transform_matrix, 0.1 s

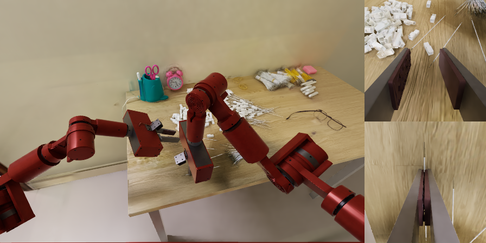R 395 -34 12, 0 0 -100, 96 27 0, 0. L 513 28 55, 35 -74 -57, -91 -42 0, 29. Base. Head 0 46. Camera 112 -1 543, 70 0 -72, 0 -100 0
right matrix: -0.266 0.964 0.004 0.395 0.964 0.267 -0.001 -0.034 -0.002 0.004 -1.000 0.012; gripper: 0.000
left matrix: 0.242 -0.906 0.346 0.513 -0.518 -0.423 -0.744 0.028 0.821 0.001 -0.572 0.055; gripper: 0.029
base: 0.000 0.000 0.000
head: 0.000 0.801

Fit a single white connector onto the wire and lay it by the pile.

right matrix: -0.266 0.964 0.000 0.395 0.964 0.266 -0.007 -0.036 -0.007 -0.002 -1.000 0.014
left matrix: 0.243 -0.906 0.346 0.513 -0.517 -0.423 -0.744 0.027 0.820 0.002 -0.572 0.055; gripper: 0.028
head: 0.000 0.799
